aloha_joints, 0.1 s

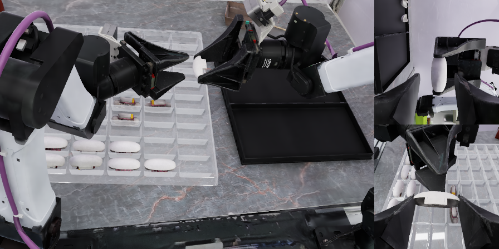R joints 25 100 46 52 -64 -1, 302 7 181, 1 100 -1, 100 -1 -2, 58. L joints -21 95 26 67 34 -90, 310 52 171, 57 -82 -3, 4 -1 100, 47. Camera -266 190 713, 61 -20 -77, -12 -98 16
[-0.367, 1.661, 0.449, 1.172, 0.600, -1.568, 0.53, 0.439, 1.750, 0.805, 0.905, -1.117, -0.019, 0.67]

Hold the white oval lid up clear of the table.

[-0.366, 1.659, 0.452, 1.180, 0.599, -1.564, 0.55, 0.438, 1.750, 0.811, 0.894, -1.119, -0.026, 0.54]
